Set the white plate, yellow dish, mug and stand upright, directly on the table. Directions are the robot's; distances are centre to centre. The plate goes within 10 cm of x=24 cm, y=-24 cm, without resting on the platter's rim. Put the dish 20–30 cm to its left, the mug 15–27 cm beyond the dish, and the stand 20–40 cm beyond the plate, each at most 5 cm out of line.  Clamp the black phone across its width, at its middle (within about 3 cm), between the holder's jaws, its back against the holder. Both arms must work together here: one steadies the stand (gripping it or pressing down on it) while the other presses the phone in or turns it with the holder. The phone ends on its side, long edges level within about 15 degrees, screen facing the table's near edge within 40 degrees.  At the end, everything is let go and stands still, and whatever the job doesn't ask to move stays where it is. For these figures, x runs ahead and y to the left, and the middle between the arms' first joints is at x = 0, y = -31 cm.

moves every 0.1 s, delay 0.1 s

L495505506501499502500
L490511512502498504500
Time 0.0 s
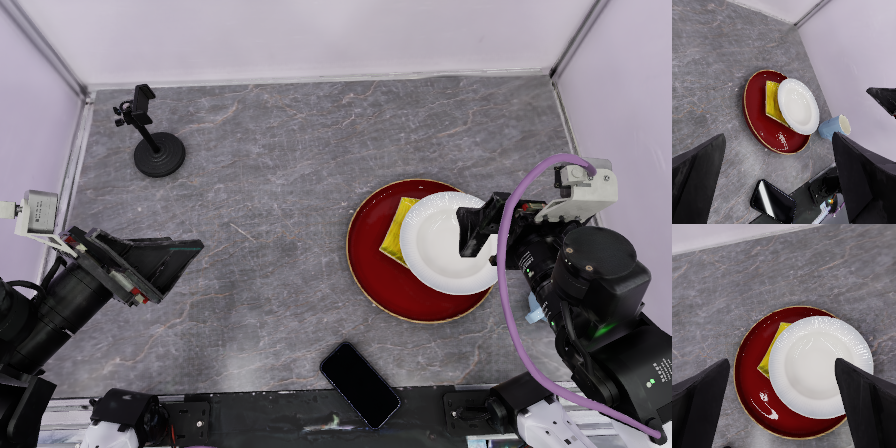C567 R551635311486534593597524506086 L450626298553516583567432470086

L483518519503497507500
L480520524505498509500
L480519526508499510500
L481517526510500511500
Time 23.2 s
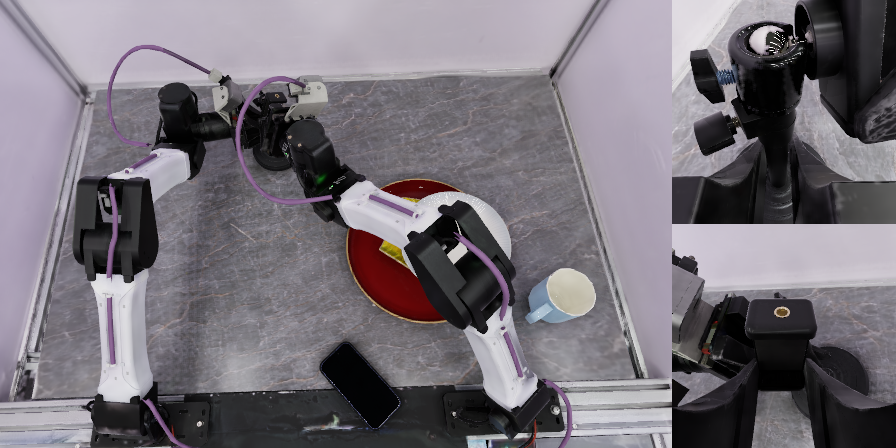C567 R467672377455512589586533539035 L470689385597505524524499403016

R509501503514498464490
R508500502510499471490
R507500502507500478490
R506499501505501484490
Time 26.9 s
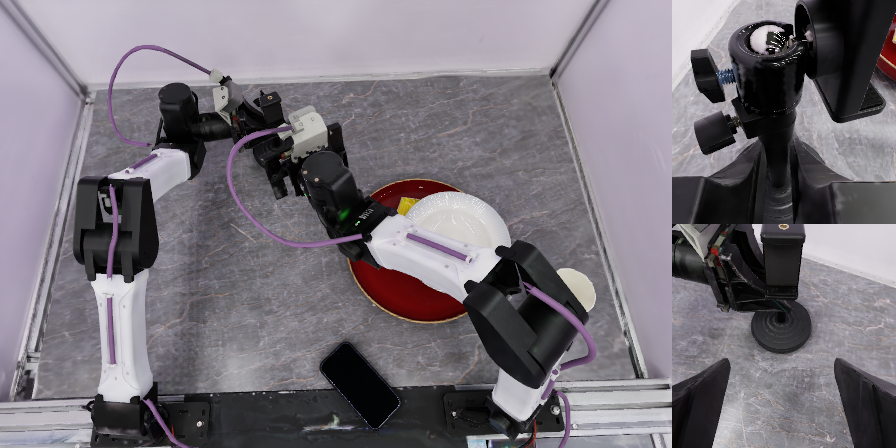C567 R480670352455528585588498547085 L470689385597504523523499403016

R517523453483498488500
R518524453483498487500
R519524452482498487500
R519525452482498487500
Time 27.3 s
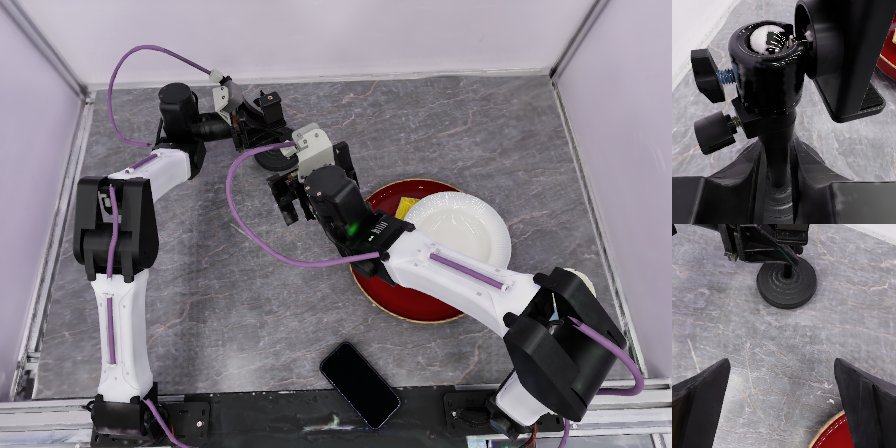C567 R485671340456542579587497550085 L470689385597504523523499403016

R520526451482498486500
R521526450482498486500
R521526449482498486500
R522526449482498486500
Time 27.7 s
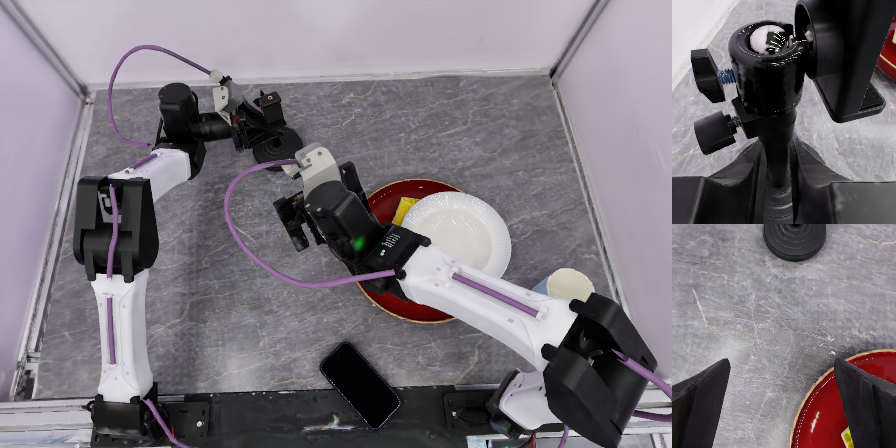C567 R490673327458556572585496553085 L470689385597504523523499403016

R523526449482498486500
R523526449481497486500
R523525449481497485500
R524525448481497485500
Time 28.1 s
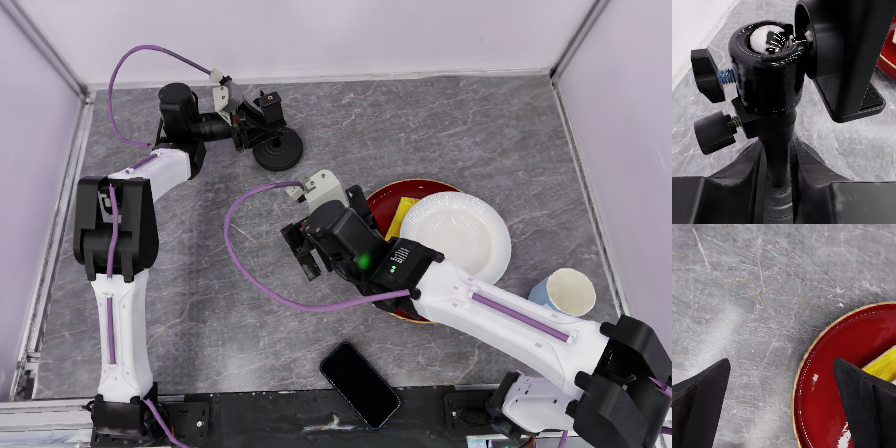C567 R495676314462569562583496556085 L470689385597505523523499403016

R524523447482497485500
R524521448482497486500
R525520448482497486500
R526521448482498486500
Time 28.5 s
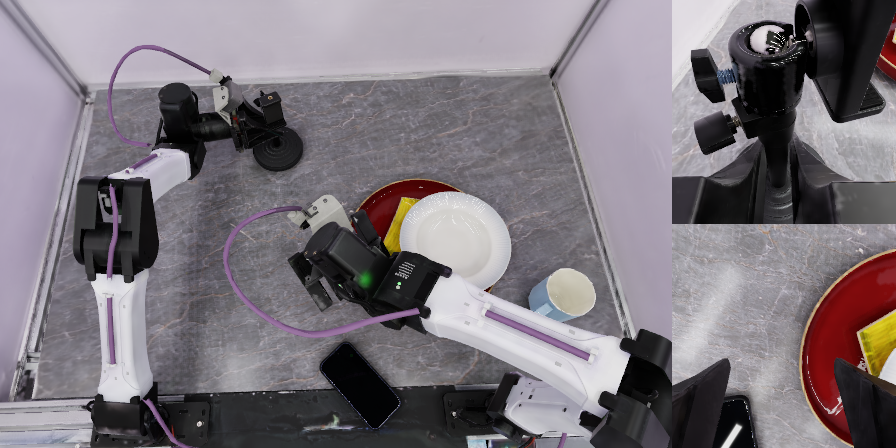C567 R500679301466579551580496559085 L470689385597505523523499403016

R527521447482498485500
R527521447482498485500
R528520448482498484500
R529519448482498484500
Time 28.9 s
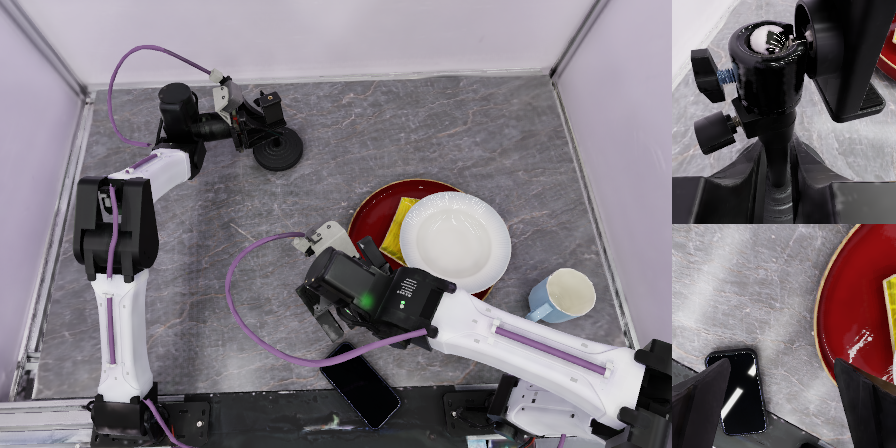C567 R505681288472588538578498562085 L470689385597505523523499403016

R530518448482497484500
R530518447482497484500
R530517448482497484500
R530516448483498484500
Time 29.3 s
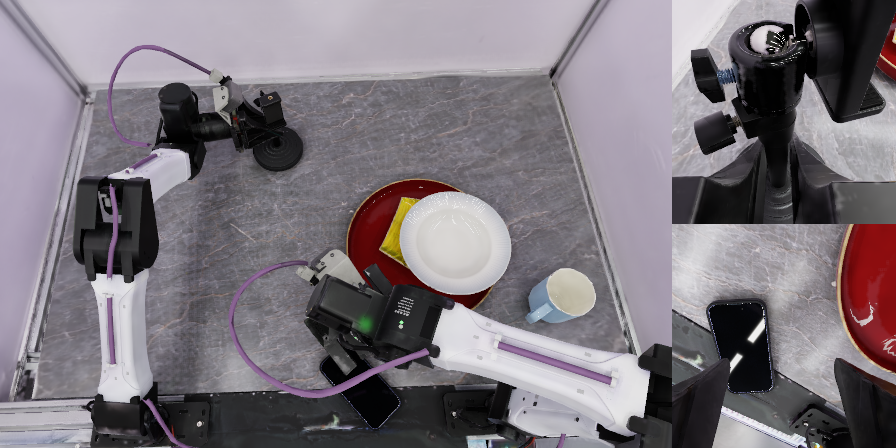C567 R510684275480595525576499565085 L470689385597505523523499403016

R531515448483498484500
R531515449483498484500
R530515450483498484500
R525512463487499486500
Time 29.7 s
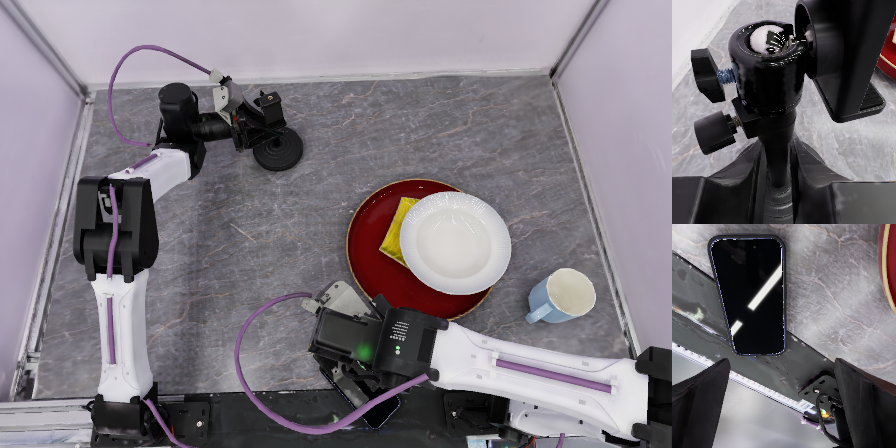C567 R515687261488599511573502568085 L470689385597505523523499403016

R519518470489499487500
R514522475491500488500
R512525477492499488500
R507526483493499489500
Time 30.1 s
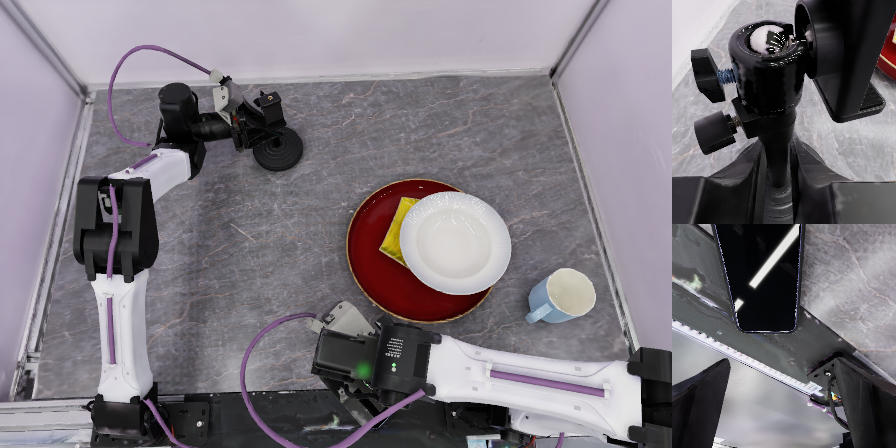C567 R518691254493600504573502568085 L470689385597505523523499403016

R503523491496500491500
R502521495497500493500
R503519496498500493500
R504518496498499493500
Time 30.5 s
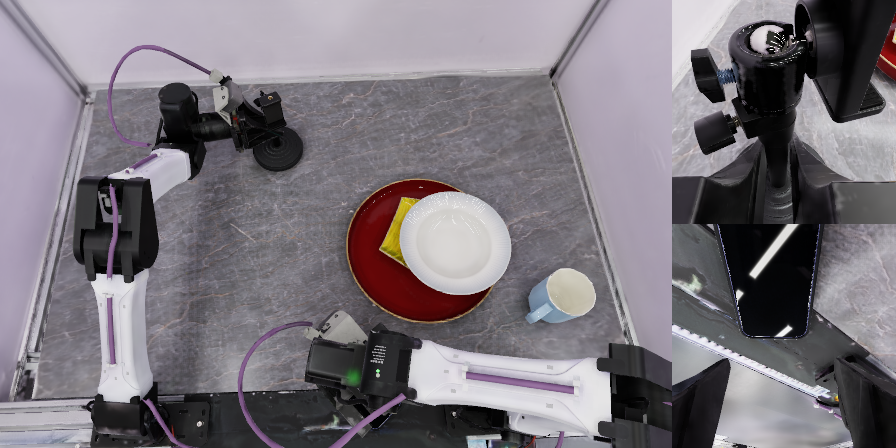C567 R516695253495600501573503568085 L470689385597505523523499403016

R504517496498499493500
R505517496498499492500
R506517496498499492500
R508515496498499492500
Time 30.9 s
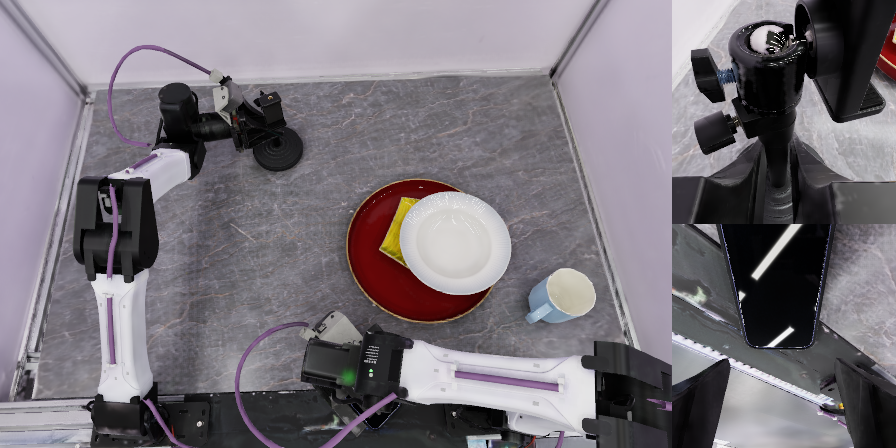C567 R514698253495600501574503568085 L470689385597505523523499403016

R509512496498499492500
R510510495498498492500
R511509495498498492500
R511509495498498492500
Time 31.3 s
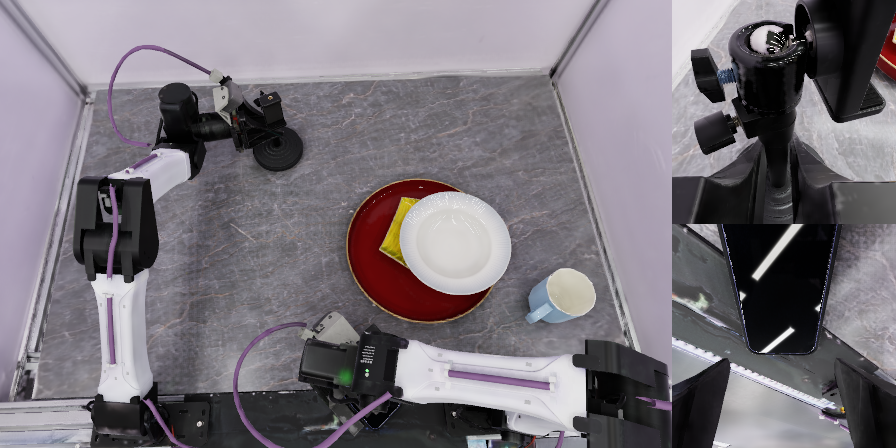C567 R514698253494600501573503568085 L470689385597505523523499403016

R511509495498499492500
R511508496499499492500
R510505497499499494500
R507501498500499497500
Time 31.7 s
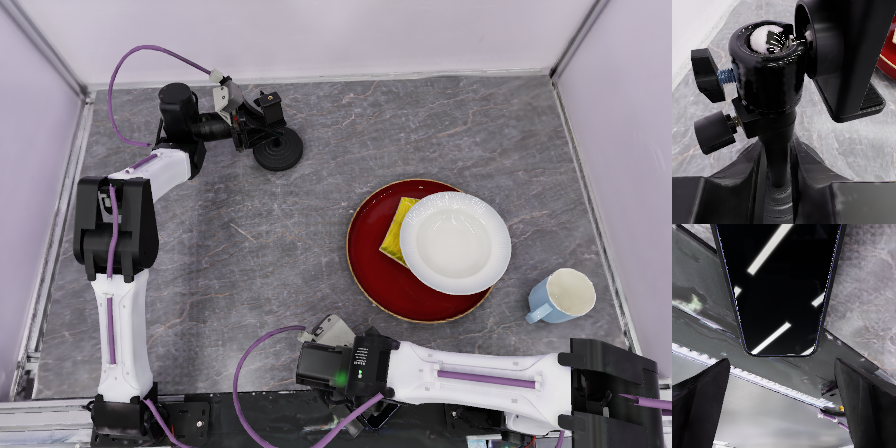C567 R515701252499600500573501569085 L470689385597505523523499403016

R506500499
R504499500
R502499500
hold
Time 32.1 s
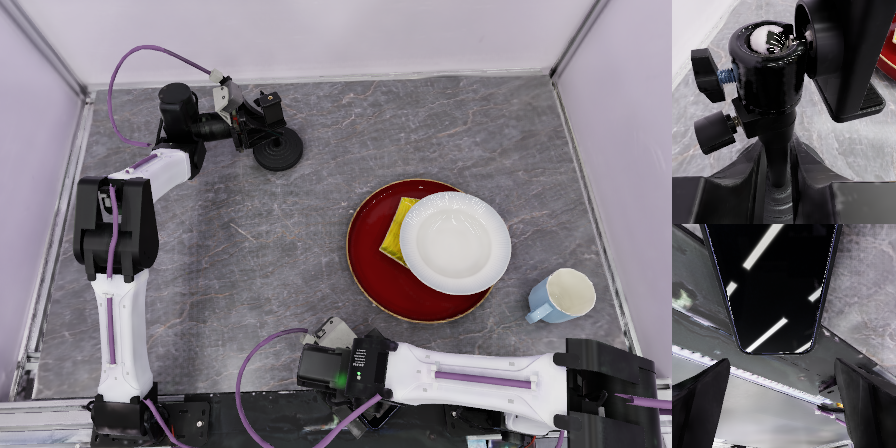C567 R516701252501600500573499569085 L470689385597505523523499403016

R499498501
R499498501
R499498500
R499498500
R499498501
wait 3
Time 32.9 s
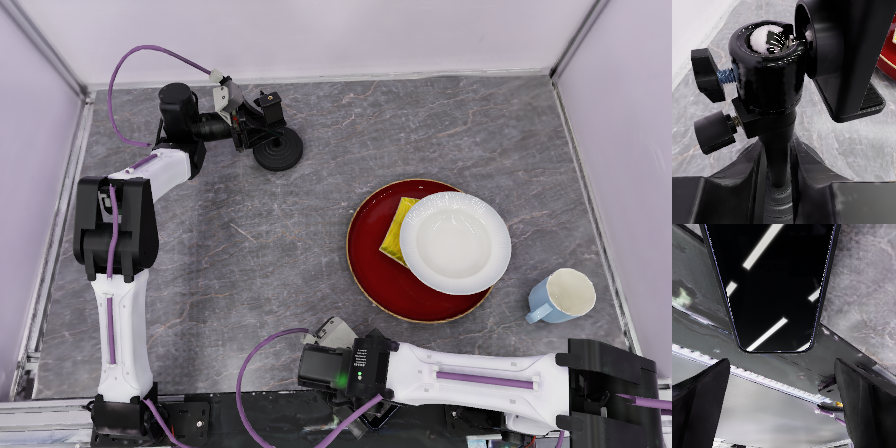C567 R516701252501600500573500569085 L470689385597505523523499403016

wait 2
R498505500
R497509500
R497510500
R497512499
R495513499500501500500
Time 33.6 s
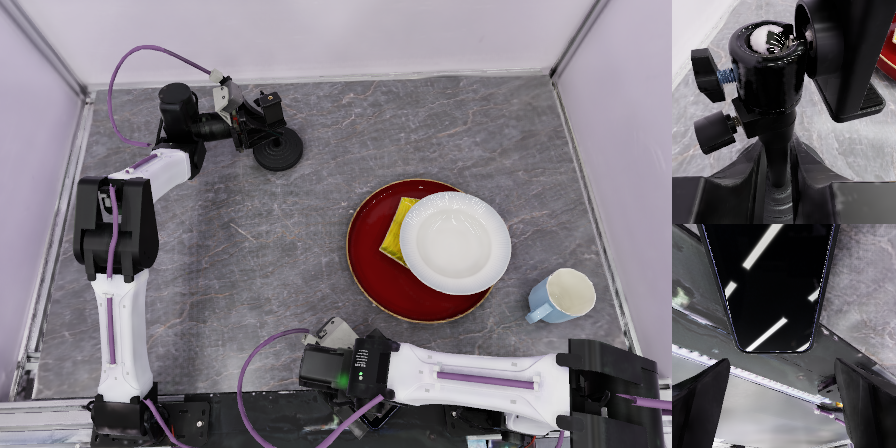C567 R517701252501600500573500569085 L470689385597505523523499403016

R495515499
R495517499
R495516499
R495513499
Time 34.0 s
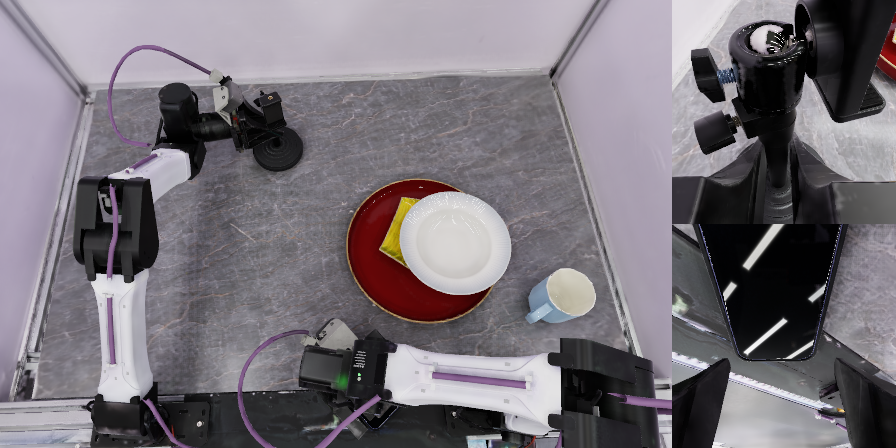C567 R517704251501600500572500569085 L470689385597505523523499403016

R495510500
R496508500
R497508499
R498507499
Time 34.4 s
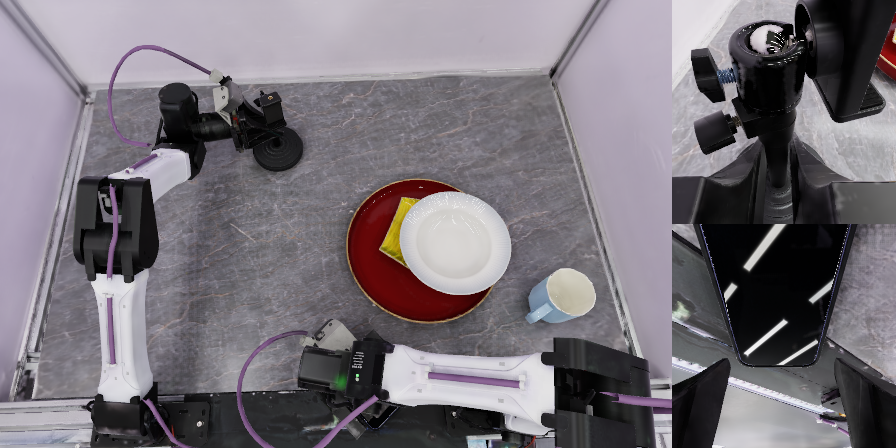C567 R516704251500600500572500569085 L470689385597505523523499403016

R498507499
R498506499
R499504500
R499502500
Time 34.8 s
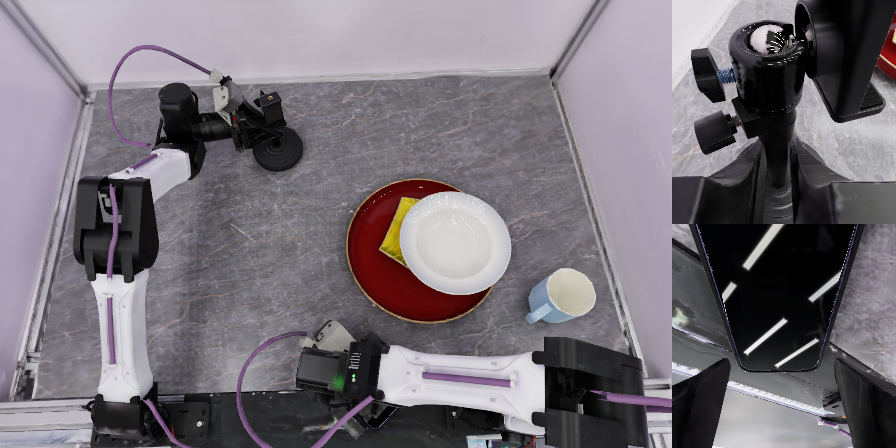C567 R515706251501600500573499569085 L470689385597505523523499403016

hold
hold
hold
R500502501
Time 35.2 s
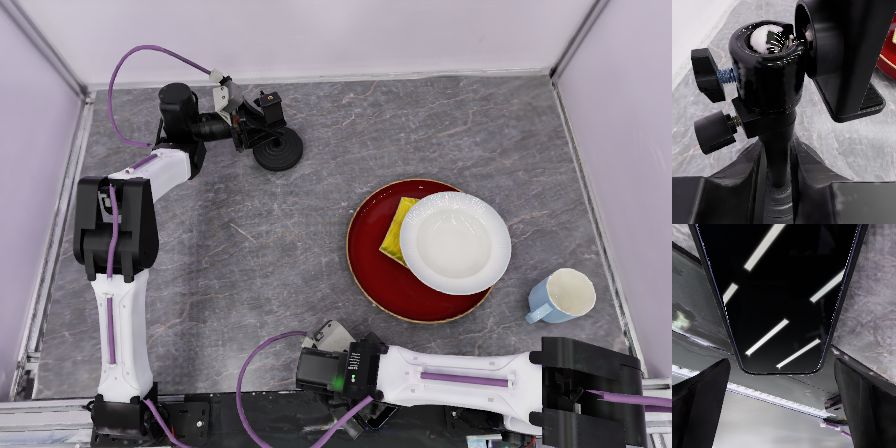C567 R515707251501600500573500568085 L470689385597505523523499403016

R499505501
R499508502
R498509502
R498509503
R497505503
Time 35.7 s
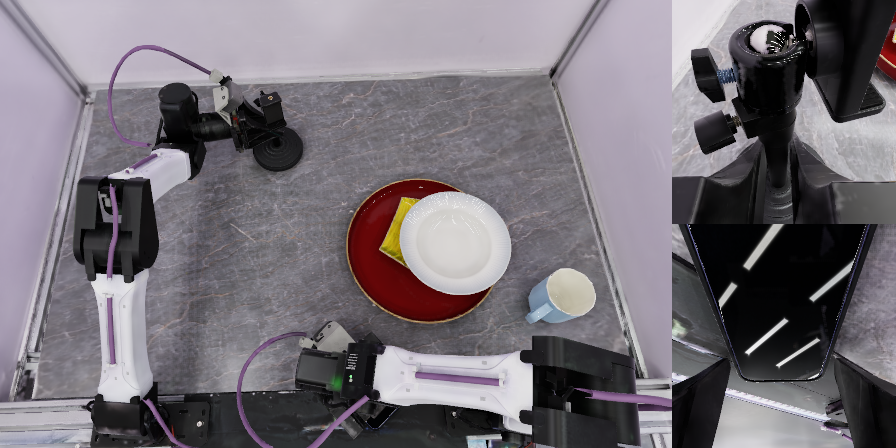C567 R515709251501600500573499568085 L470689385597505523523499403016

R498503503
R499501502
R500500502
R500500502
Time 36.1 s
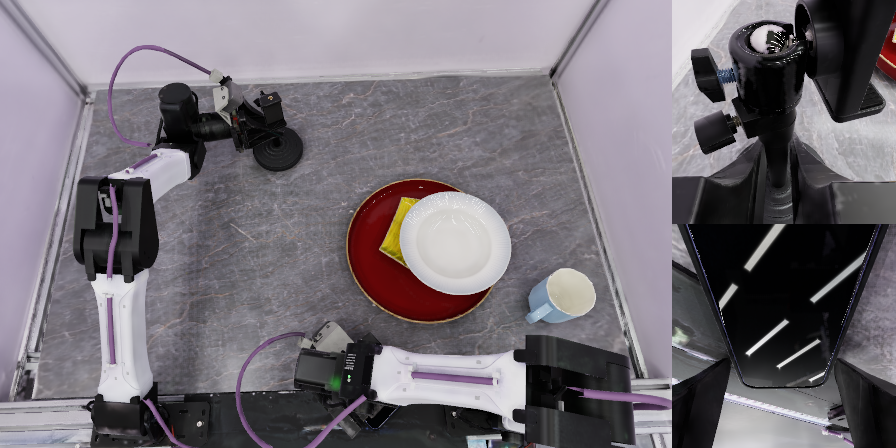C567 R514710251501600500573500568085 L470689385597505523523499403016

R501500502
R501500502
hold
R501500501500499499460
R500500501500499499460
R500500501500499500460
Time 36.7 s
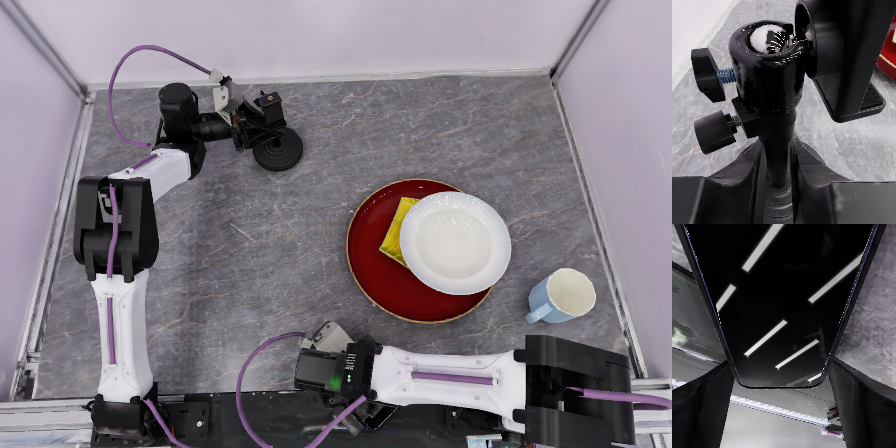C567 R515710251501600500573499568076 L470689385597505523523500403016

R499500501499499500460
R499500501499499500460
R500491500
R501481500
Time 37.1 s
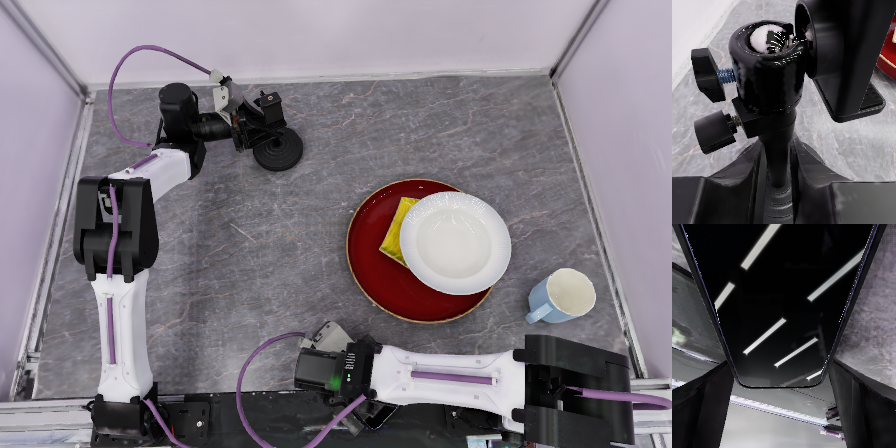C567 R515710252501600499572499569076 L470689385597505523523500403016

R506471499
R511460499
R515453498501501503490
R518449497501501504490
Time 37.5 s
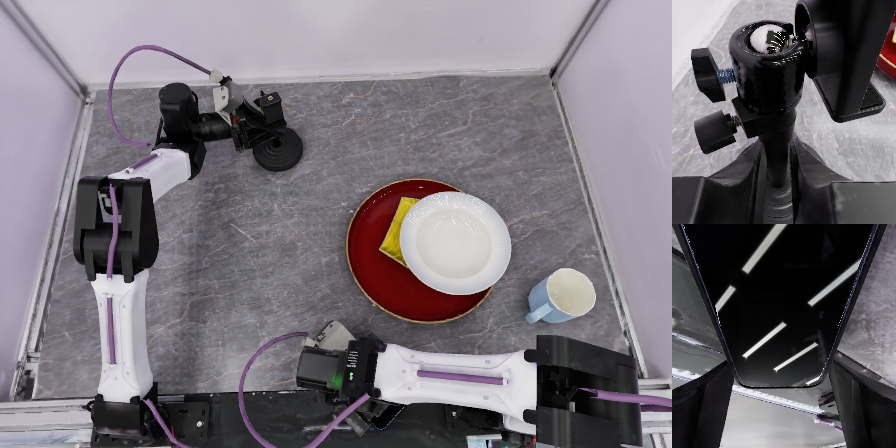C567 R518704252503600499572498569076 L470689385597505523523500403016

R514462497
R509475498
R504485499
R499489500
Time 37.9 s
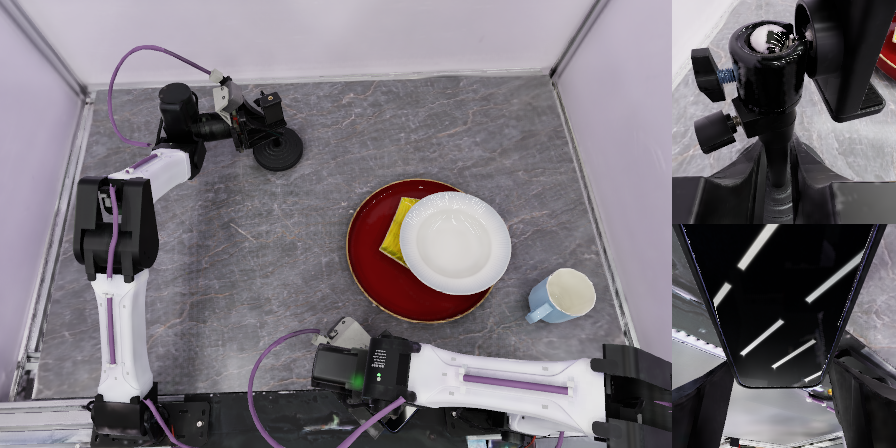C567 R522697251503600500572498569076 L470689385597505523523500403016

R497489500
R495489500
R495490500
R496493500
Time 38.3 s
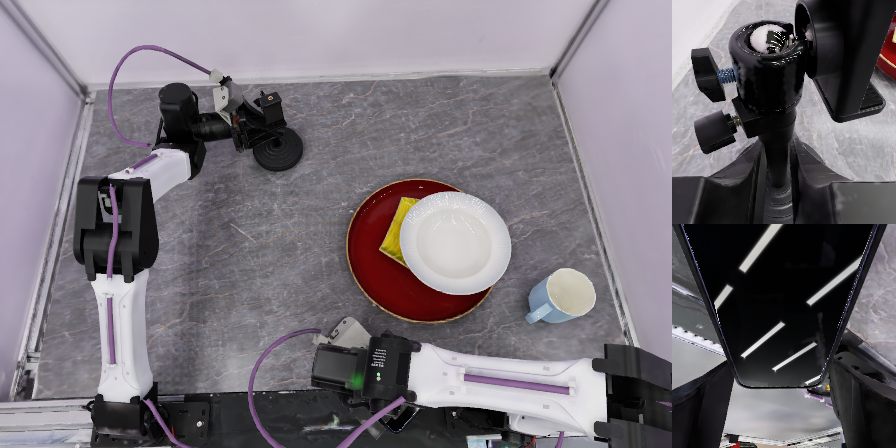C567 R522695251502600500572499570076 L470689385597505523523500403016

R498495500
R500498499
hold
hold
